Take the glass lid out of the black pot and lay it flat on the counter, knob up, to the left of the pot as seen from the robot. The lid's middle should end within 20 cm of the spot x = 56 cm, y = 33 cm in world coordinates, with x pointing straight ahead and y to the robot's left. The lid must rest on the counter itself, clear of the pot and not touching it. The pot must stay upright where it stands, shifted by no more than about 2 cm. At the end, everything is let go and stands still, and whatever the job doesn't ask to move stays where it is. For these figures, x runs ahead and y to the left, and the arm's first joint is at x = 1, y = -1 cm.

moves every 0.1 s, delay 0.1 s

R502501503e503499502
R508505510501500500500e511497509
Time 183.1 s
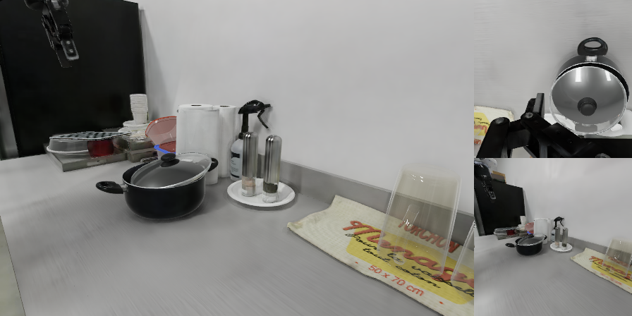C517 R410501403523597499438515577088e330415304

R517511522502499501500e523495520
R529520536503499501500e538493533
R541530548503499502500e553493547
R550541557503499503500e566497559
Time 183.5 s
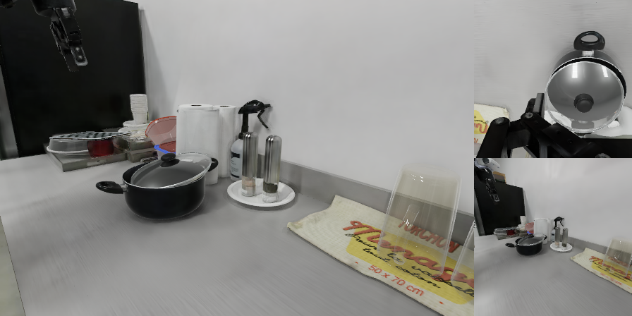C517 R413504408523597502437513577088e335415309

R557553562504500503500e576503567
R560564564504500503500e580512573
R560574563503501502500e580522575
R557580560503501502500e576531574
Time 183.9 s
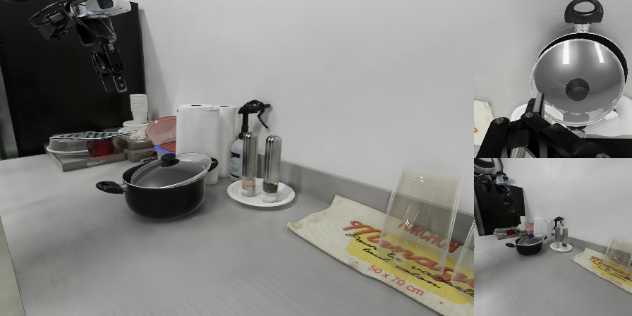C517 R425516421521598507436508576088e350414322

R552582555e570538569
R547579546502500501500e562542561
R541571537e552542551
R534558529502501499500e540537540
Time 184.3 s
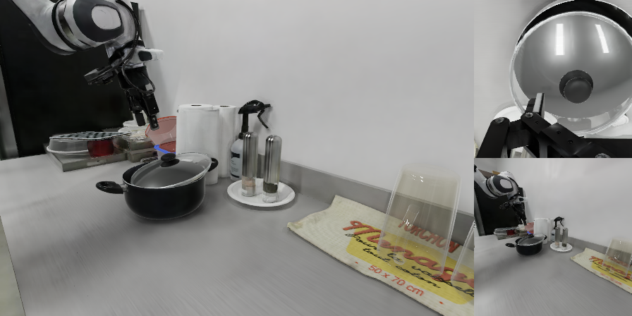C517 R440544436518598509435505576088e371424343

R525539522e527527527
R517519515e515517516
R512505510
R509497506
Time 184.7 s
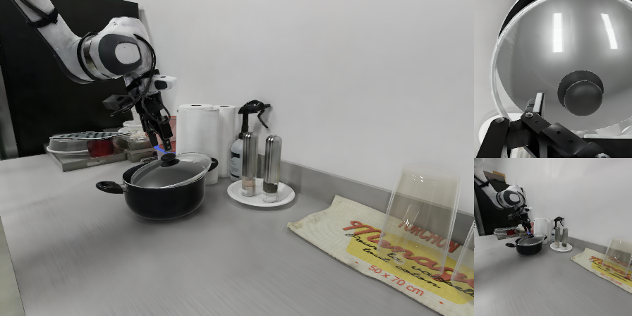C517 R445557441517598510435503576088e380432351

R507495504
R506497502
R505498502
R504498501
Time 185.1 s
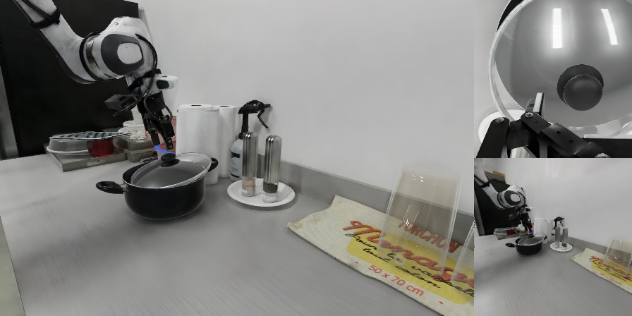C517 R446557442518598511436503576088e381432352

R502499501
hold
hold
hold
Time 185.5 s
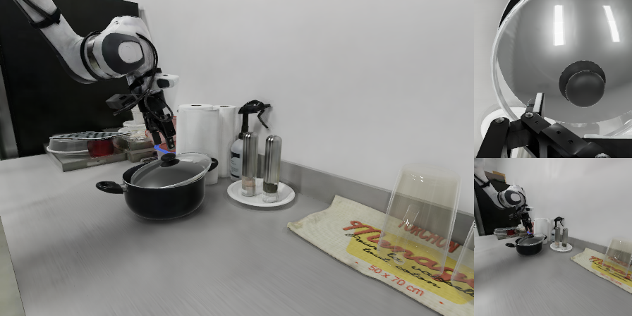C517 R447556442519598511436504577088e381432352

R501507502
R502512502
R503515503499500500500
R504515504
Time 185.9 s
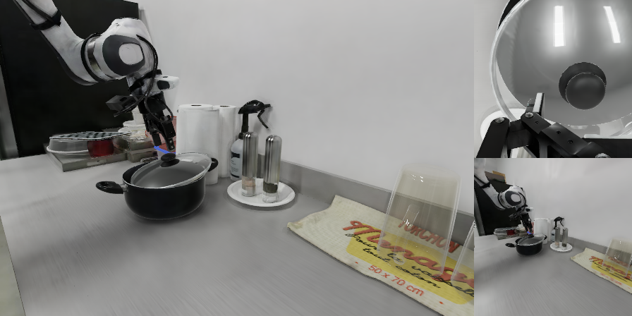C517 R447558442519598510436504577088e381433352

R504513505
R504511505
R503510504
R503509504500500500500
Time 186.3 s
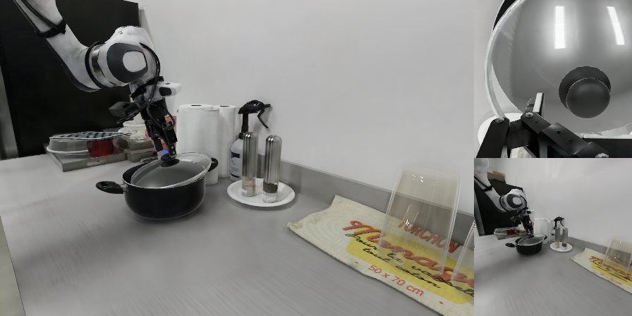C517 R448562443519598509436505577088e383435355

R502507503
R502504503
R501502502
hold
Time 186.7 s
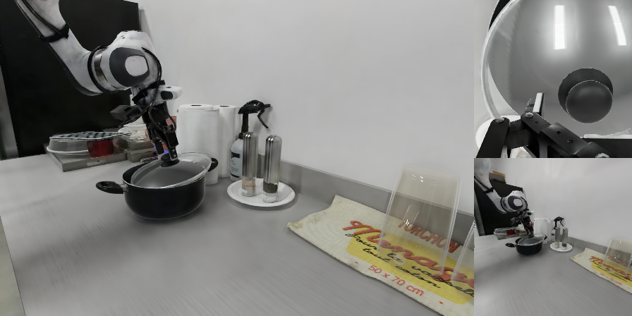C517 R449564444519598509436505577088e384437356

hold
hold
R501500501500500500460
R501500500500500500460
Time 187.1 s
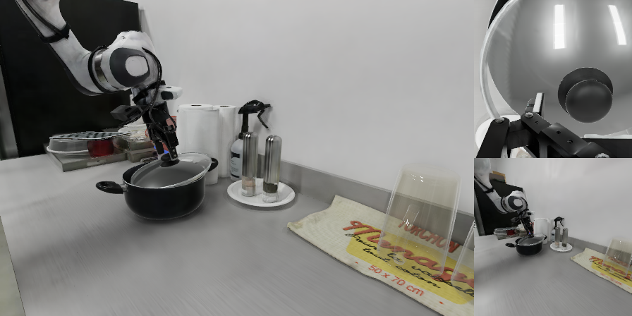C517 R449564444519598509436505577086e384437356

R500500500500500500460
R500500500500500500460
R500500500500500500460
R500499500500500500460
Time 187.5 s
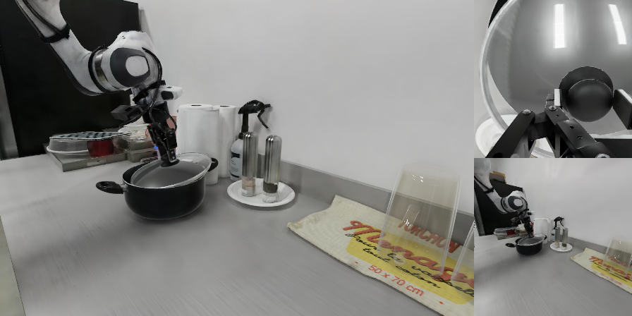C517 R449564444519598509436505577051e384437356

R500500499500500500460
R500500499500500500460
R504490501500500500460
R508481503
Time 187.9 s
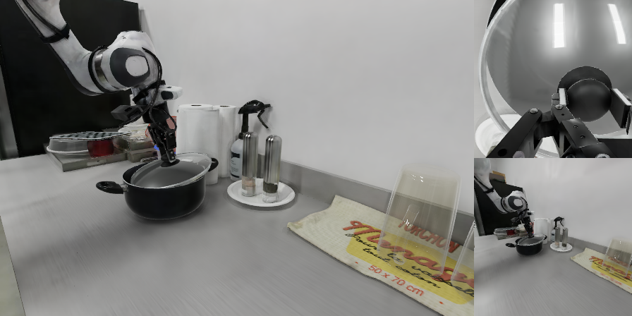C517 R449564444519598509436505577046e384437356

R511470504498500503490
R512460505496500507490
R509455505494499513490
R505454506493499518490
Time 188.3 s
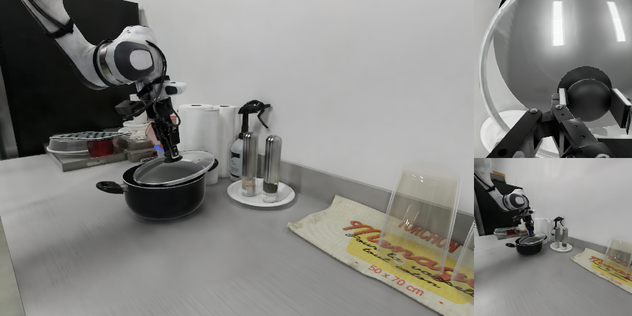C517 R452560444517598506437506578046e384437356

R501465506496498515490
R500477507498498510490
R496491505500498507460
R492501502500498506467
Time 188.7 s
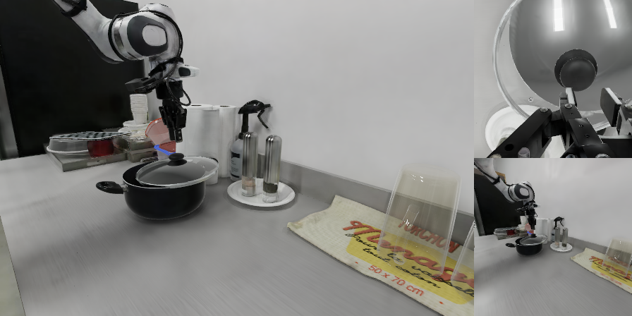C517 R455549445508600502437504578029e386437354

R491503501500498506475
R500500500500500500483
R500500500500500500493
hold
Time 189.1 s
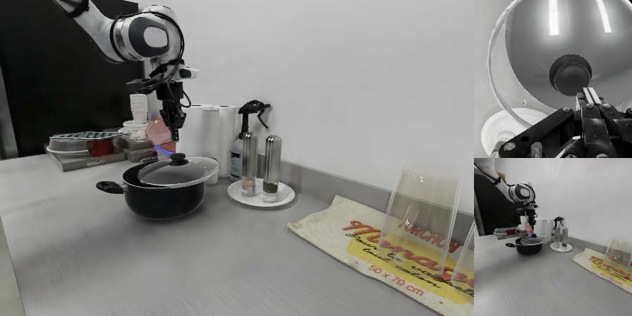C517 R454550446506600501437503577000e386438355

hold
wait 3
R501501499500500499540
R501503498500500499540
R502506497501500498540
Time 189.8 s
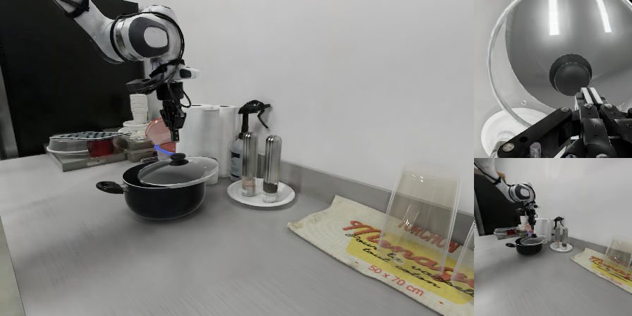C517 R454550446506600501437503577002e386438355

R502508496501500498540
R503512495501500497540
R504515493501500497540
R504519493501500496540
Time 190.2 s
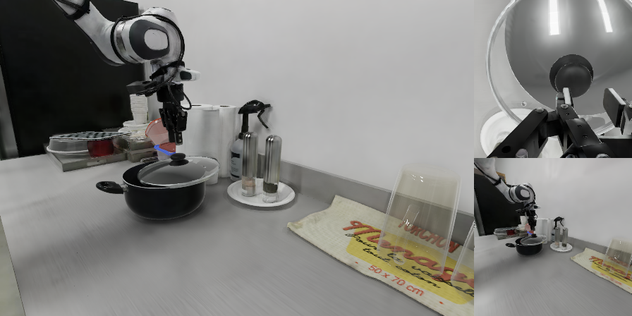C517 R454552446506600502437503577043e387438355

R504521492502500496540
R503516493501501497531
R502515494501501497522
R503512495501501497514
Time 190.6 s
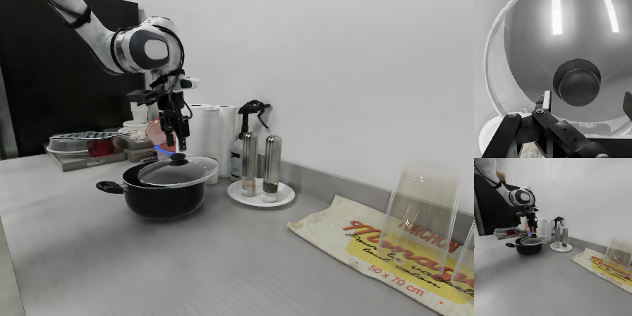C517 R455557445507600502436503577078e388440356

R503512496501501497505
R502512496
R502512496
R502512496
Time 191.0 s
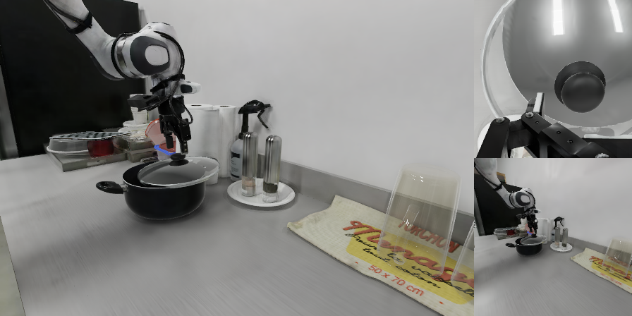C517 R455560444508600502436503577087e389441356

R502512496
R502509496
R502506497
R501503497
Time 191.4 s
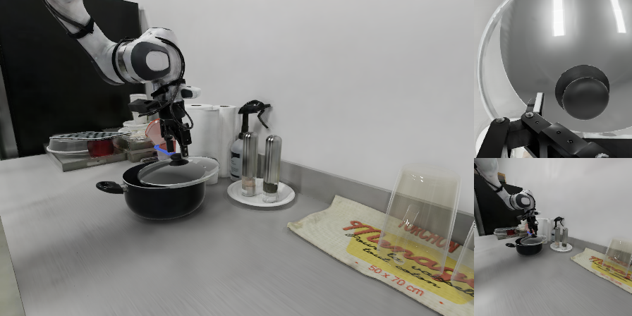C517 R456563444508600502436503577087e389442357

R501501497
R501501497
R501501497
R500501497
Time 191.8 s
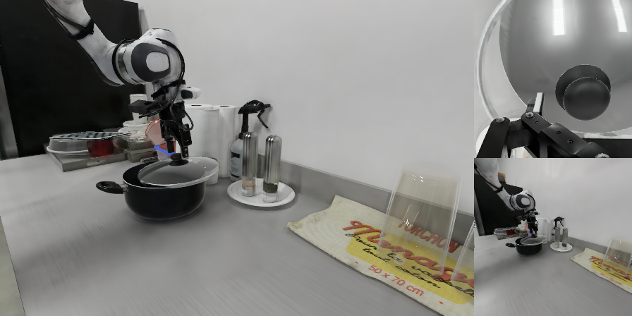C517 R456563444509600503436503577087e390442357

R499500497
R498499497
R498497498
R499496498
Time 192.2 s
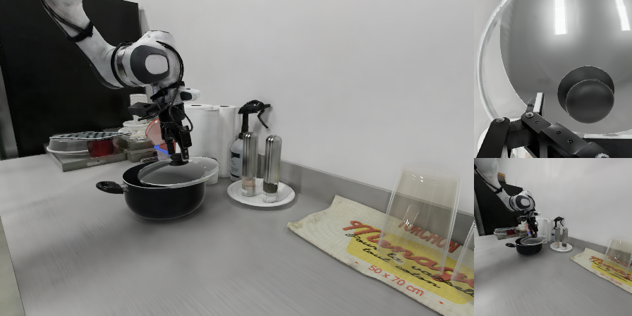C517 R456564444510599503437504578087e389442357

R499496499
R500497499
hold
hold
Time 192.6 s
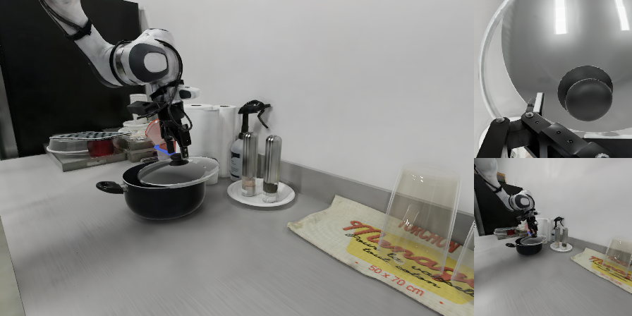C517 R456563444510599503437504578087e389441357

hold
hold
R500502500500500500460
R500503500500500500460
R500503500500500500460
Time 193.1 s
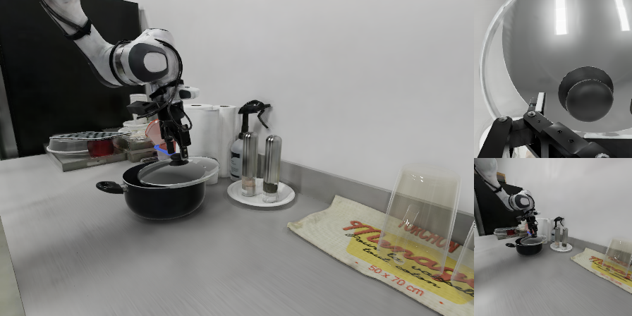C517 R456563443510599503437504578085e389441357

R500503501500500500460
R500502502500500500460
R501502502500500500460
R501502501500500500460
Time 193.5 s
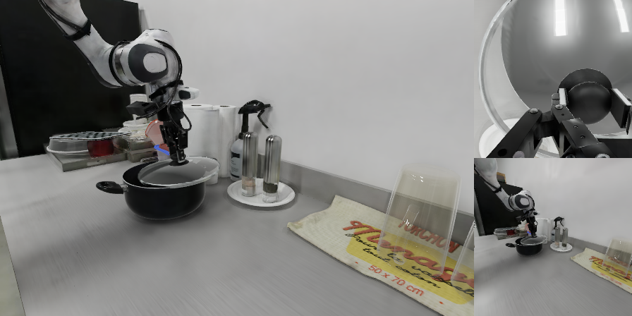C517 R456564443510599503437504577047e389441357

R501502501500500500460
R501502501500500500460
R501502501
R501502501
R501502501
R501502501
R501502501
R501502501
R501502501
R501502501
R501502501
R501502501
R501502501
R501502501
R501496501
R501490501
R501479501500500502490
R501468501499500504490
R501459501498500507490
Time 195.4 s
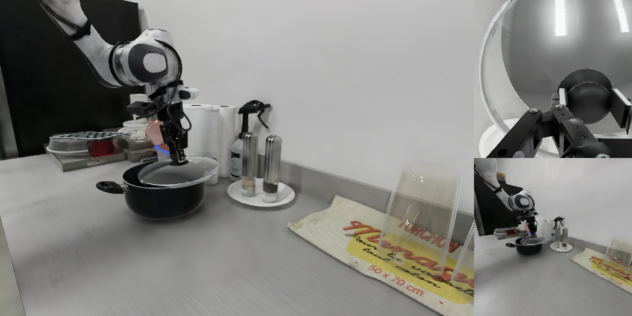C517 R456563443510599503437504578047e389441357

R500451501498500509490
R500454503499499508490
R499462503500498506490
R497469502501497504490
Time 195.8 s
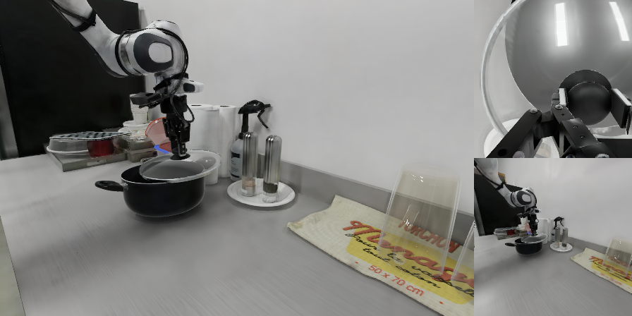C517 R457558443505600500439503579047e389441356

R495474501501497504490
R495475501501497504490
R495475501501498504490
R496477501501498503490
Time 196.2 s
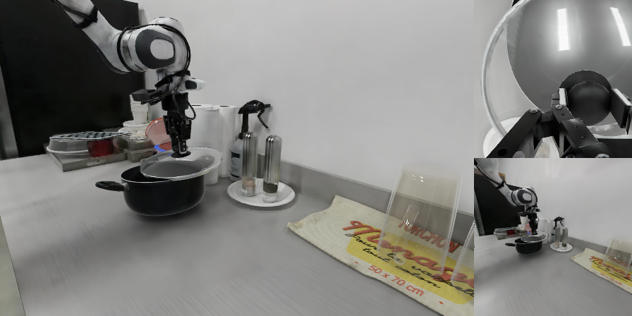C517 R457556443503600500438502578047e389441356

R496481499
R497488498
R499495497
R500501497
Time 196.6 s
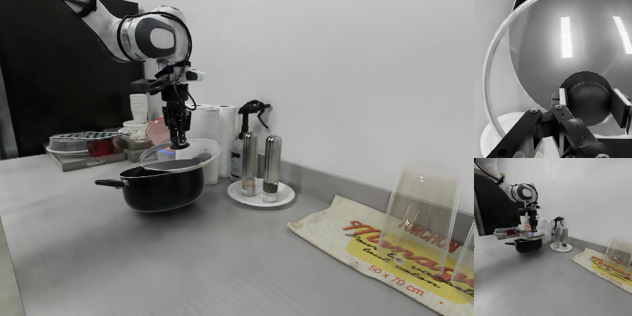C517 R456551444501600501437500577047e389440355

R500504497
R500504498
R500504499
R500503500
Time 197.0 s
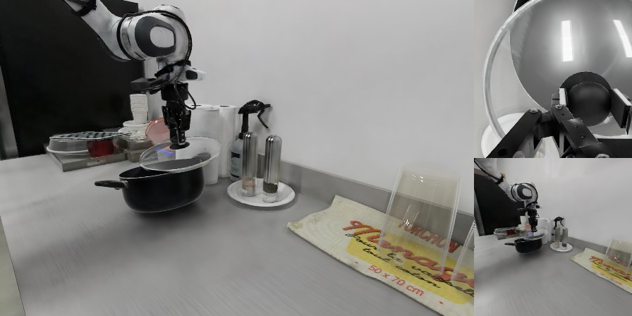C517 R456550443501600501437500577047e389439354

R500502501
R500502501
R500502501
R486499507498500501490
R473497512497500503490
R474496512497500503490
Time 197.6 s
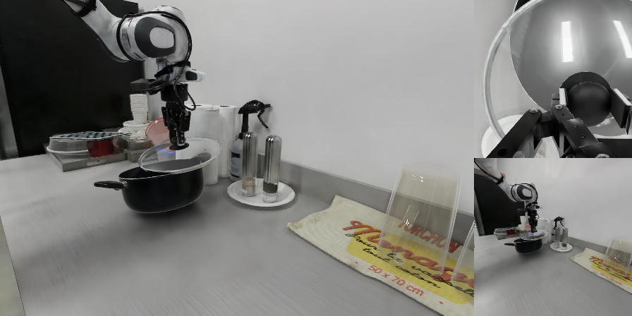C517 R455551443500600500436500577047e388439354

R465494516495501504490
R460492517495502505490
R457491519494503506490
R467493515495503505490
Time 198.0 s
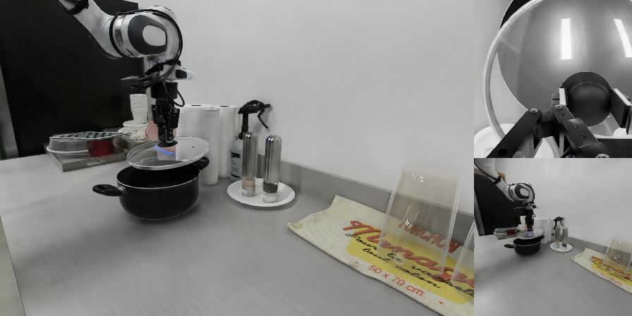C517 R444549447497600496435501576047e386439356

R467495516495503506490
R466496517495503506490
R461497519494504506490
R469498518495504505490
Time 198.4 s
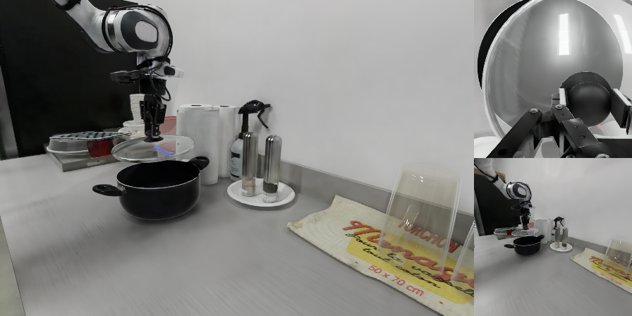C517 R433547450493599491434502575047e383438358

R467500520497503504490
R465502522498503503490
R461504523498503502490
R468504518498504502490
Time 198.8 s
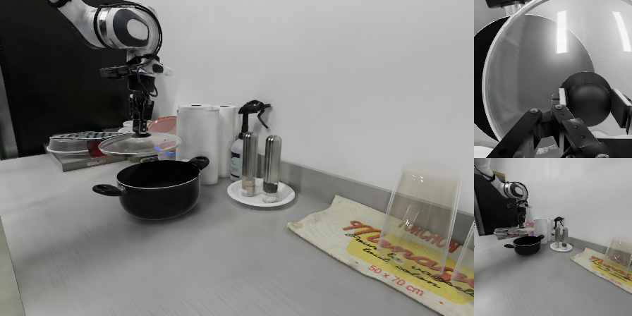C517 R423546455491599489434502575047e381438360

R466506518499504502490
R464507518499504502490
R459509519499503502490
R467509515499503502490
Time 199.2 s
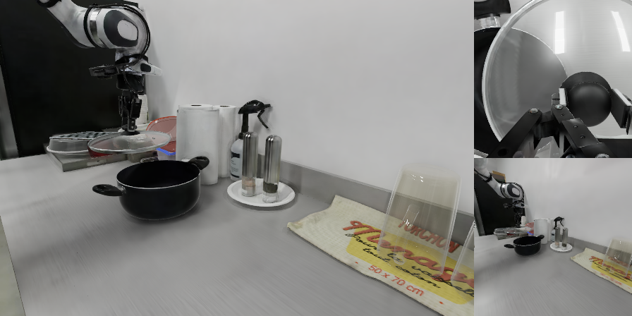C517 R412545460490599489435502576047e378438362

R465511516499503501490
R464514517499504501490
R460516519499504501490
R467515517500503501490
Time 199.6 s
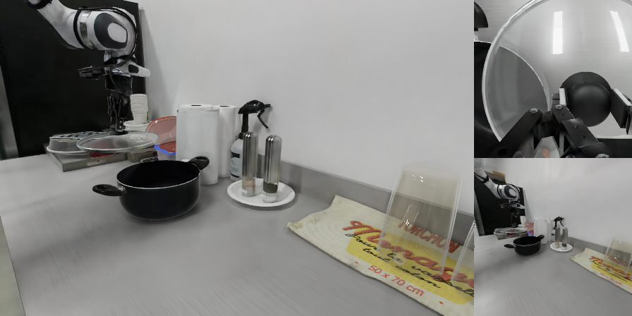C517 R403546463490599488434502575047e375438364

R467519518500503501490
R468523519501503500490
R465528521501504500490
R473525518501504500490
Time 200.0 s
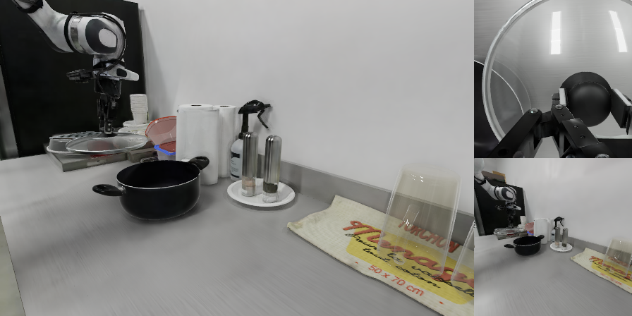C517 R392549467489599487434503575047e373440367

R474531517501503500490
R477536516501503500490
R476542517501503499490
R482536514500503499490
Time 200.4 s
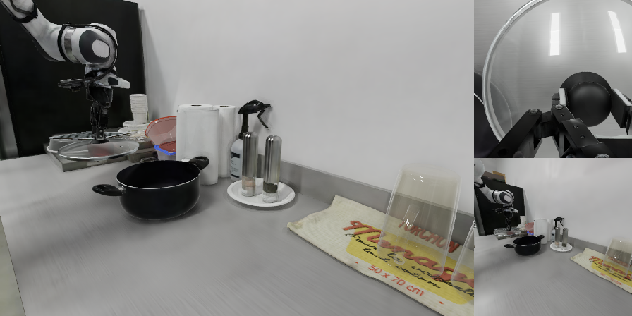C517 R382557471488599488435502576047e371443371

R485540513500503499490
R490543512500503499490
R492549513501503498490
R495541512501503498490
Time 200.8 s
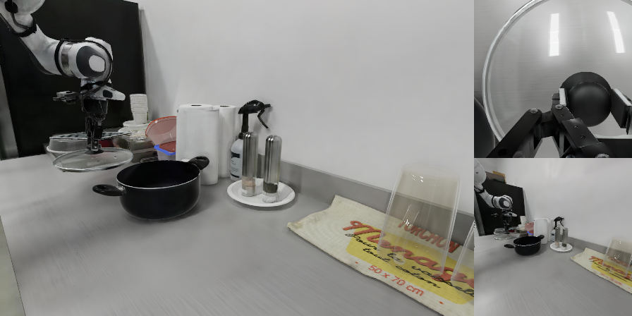C517 R376567472487598487435501576047e371447374

R498542511500503498490
R500538511500502498490
R502536511500502498490
R503534511501502498490
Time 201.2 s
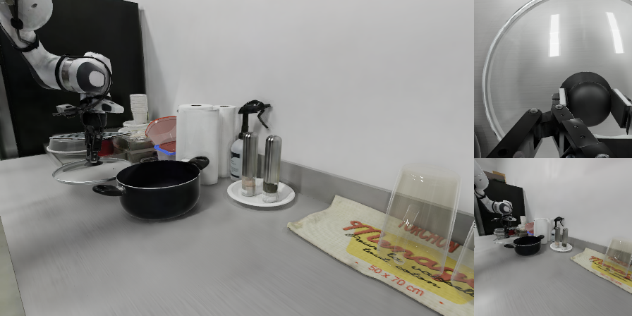C517 R374577473487598487435501576047e371452378

R503531511501503498490
R503527511501503498490
R503523510500503498490
R502517510500502497490
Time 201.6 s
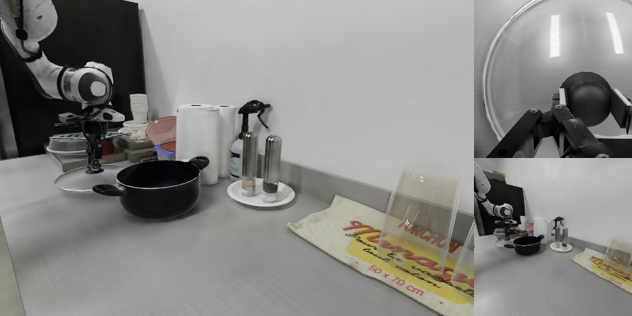C517 R374584473487598488435501576047e372456380

R502516510500502497490
R502517509501502497490
R503518509501502498490
R503520508500503498490
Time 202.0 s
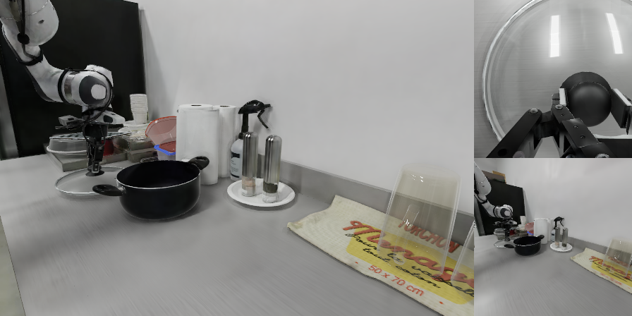C517 R374586474487598488435501576047e372457381

R503518507500503498490
R503515508500502498490
R503512508500502498490
R503510508500502498490
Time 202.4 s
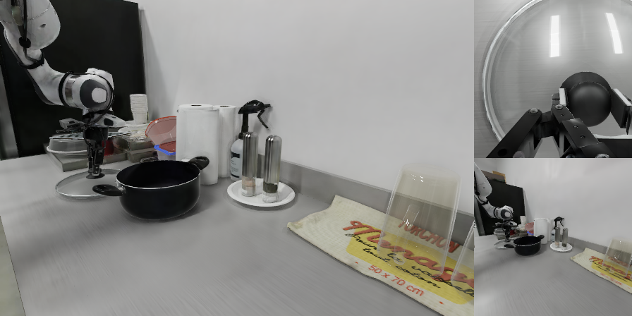C517 R374588473487598487435501576047e372459381

R503510508500502497490
R502510507500502498490
R501510506
R501507505
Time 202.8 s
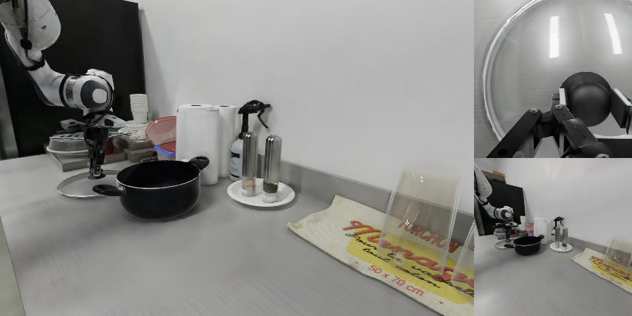C517 R374589474488598488436502577047e372460382

R501504503
R500504501
R500504499
R500504498
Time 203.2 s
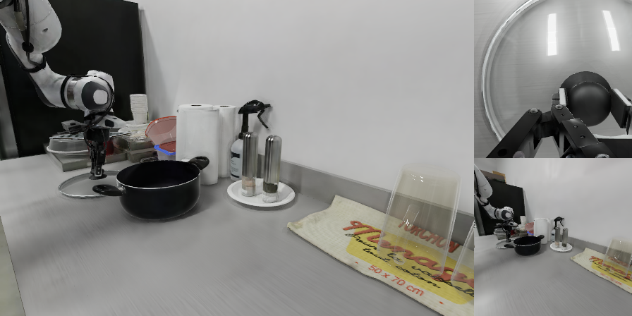C517 R375590476488599488437502577047e372461383

R500503497
R500503497
R500503497500500500540
R500503497500500500540
R500502497500500500540
